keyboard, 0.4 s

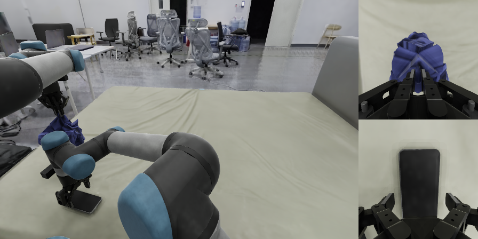R -407 648 473, 0 100 1, 29 -1 96, 85. L -556 403 734, 0 100 0, 100 0 0, 10. Camera 692, 0 52 86, 100 0 0

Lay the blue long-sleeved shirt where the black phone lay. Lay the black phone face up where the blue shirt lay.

R> d55 r57 w69 e7 L> x10
